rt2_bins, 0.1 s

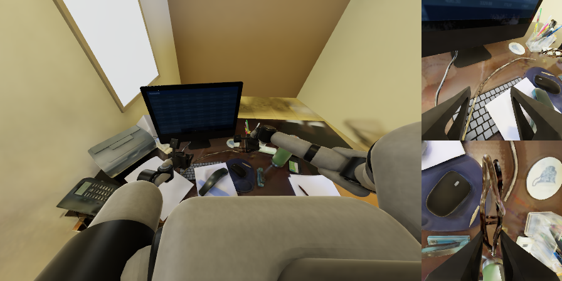R 525 -177 118, 13 8 -99, 98 -15 11, 25. L 453 176 164, 79 -42 -45, -37 -91 21, 57. Base. Camera 62 60 678, 70 -1 -72, -1 -100 1

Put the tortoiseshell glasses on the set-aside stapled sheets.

0 125 126 130 127 129 124 231 128 128 128 128 128 128 89 128 128 128
